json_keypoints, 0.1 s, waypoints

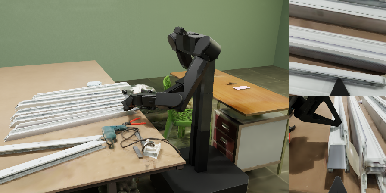R 306 -136 29, 97 14 -21, 15 -99 -1, 0. L 441 -111 48, 23 -70 -67, -95 -31 -1, 0. Camera 947 1683 820, -32 -88 -34, -94 34 0
{"right": {"points": [190.1, -152.9, 54.3, 304.6, -125.8, 28.9, 307.5, -145.5, 28.7]}, "left": {"points": [413.0, -27.0, 129.0, 431.5, -114.5, 48.4, 450.5, -108.4, 48.6]}}

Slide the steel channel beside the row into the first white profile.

{"right": {"points": [197.0, -152.3, 55.3, 311.4, -124.8, 29.6, 314.4, -144.5, 29.5]}, "left": {"points": [411.6, -21.7, 117.6, 428.9, -105.9, 33.3, 447.9, -99.5, 33.2]}}
